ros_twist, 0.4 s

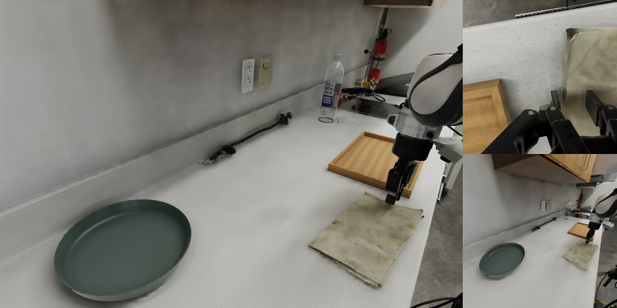R 427 -176 29, 0 11 -99, 13 99 11, 34. Camera 383 552 440, 55 -70 -45, -78 -63 3

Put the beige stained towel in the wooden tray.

twist: {linear: {x: -0.001, y: 0.000, z: 0.000}, angular: {x: 0.00, y: 0.00, z: -0.01}}
gripper: {position: 0.000}
